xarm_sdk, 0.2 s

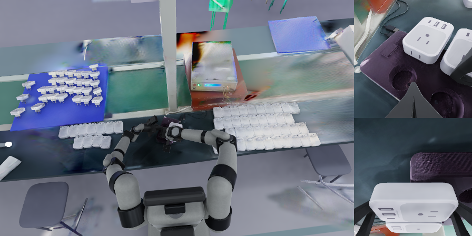R 491 -5 59, 33 -13 -93, 35 94 0, 89. L 559 67 53, 20 -85 -49, -97 -22 -2, 0. Camera -138 -11 1255, 54 -2 -84, -7 -100 -2
right.set_servo_cartesian([491.4, -5.4, 58.5, -179.9, 20.8, 159.5])
right.set_gripper_position(844)
left.set_servo_cartesian([559.0, 67.0, 53.0, -177.9, -60.5, -79.0])
left.set_gripper_position(0)

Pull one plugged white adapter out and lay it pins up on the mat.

right.set_servo_cartesian([491.4, -5.6, 58.5, -179.9, 20.8, 159.5])
right.set_gripper_position(850)
left.set_servo_cartesian([557.9, 67.3, 51.0, -178.4, -60.4, -78.7])
